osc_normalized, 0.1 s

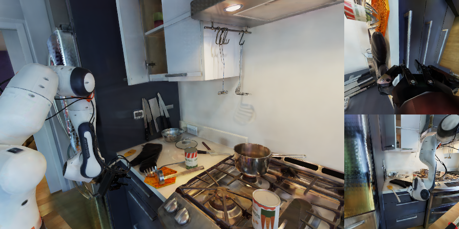R 479 211 -40, 78 -20 -59, -57 15 -81, 37. Camera -8 -572 552, 75 62 -24, 62 -78 -8

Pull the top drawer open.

[0.031, -0.007, -0.023, -0.002, -0.003, 0.004, 0.15]
